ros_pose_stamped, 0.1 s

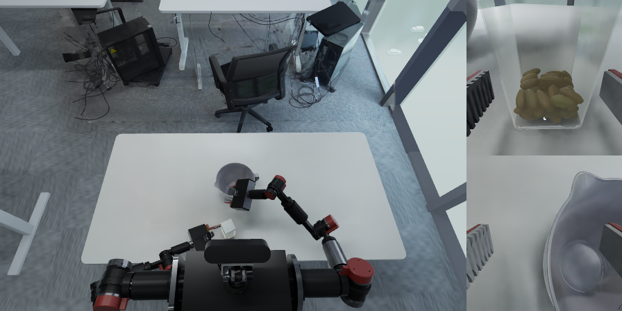R 431 22 172, 32 59 -75, 95 -25 21, 70. L 277 57 48, 39 -89 -22, -92 -40 1, 70. Camera -88 17 1369, 53 -1 -85, -1 -100 1
right_pose: {position: {x: 0.4310, y: 0.0216, z: 0.1719}, orientation: {x: -0.718, y: -0.597, z: -0.331, w: 0.132}}
right_gripper: {position: 0.0700}
left_pose: {position: {x: 0.2767, y: 0.0570, z: 0.0479}, orientation: {x: 0.654, y: -0.425, z: 0.523, w: 0.344}}
left_gripper: {position: 0.0700}

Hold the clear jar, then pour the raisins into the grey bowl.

right_pose: {position: {x: 0.4313, y: 0.0206, z: 0.1690}, orientation: {x: -0.719, y: -0.597, z: -0.330, w: 0.131}}
right_gripper: {position: 0.0692}
left_pose: {position: {x: 0.2787, y: 0.0522, z: 0.0466}, orientation: {x: 0.652, y: -0.422, z: 0.525, w: 0.347}}
